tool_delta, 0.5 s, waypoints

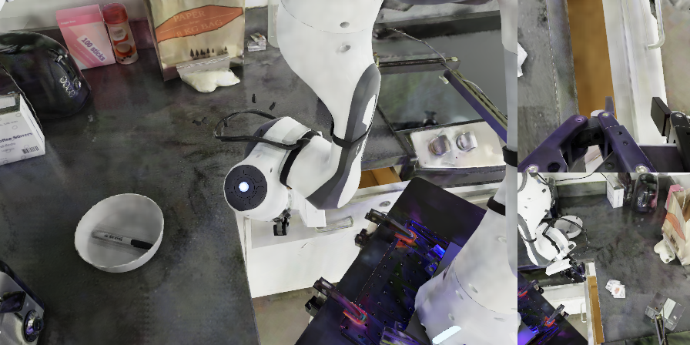R 64 734 539, 26 82 51, 4 52 -85, 42. Camera 715, 0 75 66, 100 0 0

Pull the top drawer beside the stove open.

R493496512500498488500
